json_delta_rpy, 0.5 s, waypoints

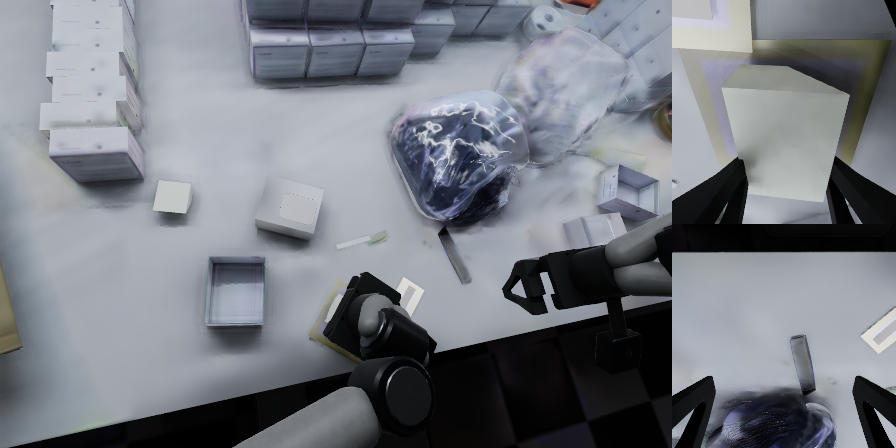R 301 -179 139, -1 1 -100, 0 100 1, 89. L 314 79 29, 10 13 -99, -77 63 0, 46. Camera 295 210 608, 27 -24 -93, -18 -96 19

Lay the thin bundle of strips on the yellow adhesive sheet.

{"right": {"position": {"x": -1.0, "y": 0.0, "z": -2.0}}, "left": {"position": {"x": -1.7, "y": -0.2, "z": -10.5}, "rotation": {"roll": 0.0, "pitch": -0.5, "yaw": 0.6}, "grip": 0.69}}
